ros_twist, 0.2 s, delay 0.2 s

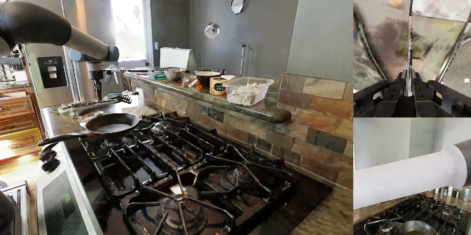R 471 666 83, 0 -1 -100, -19 -98 1, 7. Camera 172 -536 392, 53 77 -35, 82 -57 -1

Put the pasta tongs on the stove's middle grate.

twist: {linear: {x: 0.002, y: -0.132, z: 0.196}, angular: {x: -0.01, y: 0.01, z: 0.17}}
gripper: {position: 0.000}
